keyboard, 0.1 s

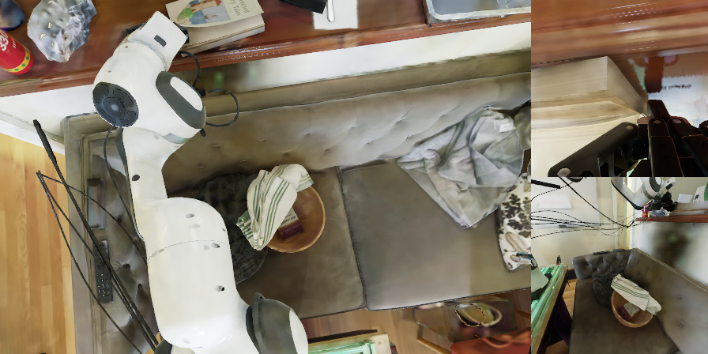R -218 668 445, 0 61 79, -100 -1 1, 0. Camera 1028, 0 99 15, 100 0 0

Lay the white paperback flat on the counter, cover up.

> d1
